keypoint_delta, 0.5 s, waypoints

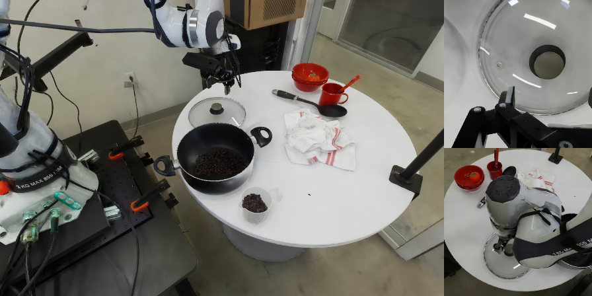R -34 510 766, 3 100 2, -80 2 59, 83. Camera 634, -3 74 67, 100 4 0

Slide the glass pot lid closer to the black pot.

R499511499494502493485498495
